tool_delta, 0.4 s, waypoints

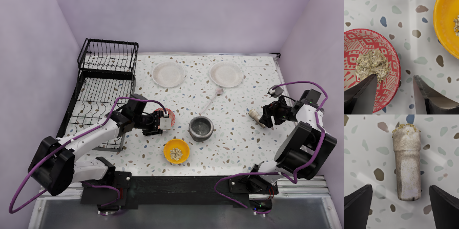R 429 854 469, -40 72 57, 83 2 55, 63. L -43 846 407, 75 64 16, -1 25 -97, 40. Camera 942, 1 87 49, 100 -1 0

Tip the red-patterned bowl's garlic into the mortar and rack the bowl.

R512508497500506498499 L514497504499506502499
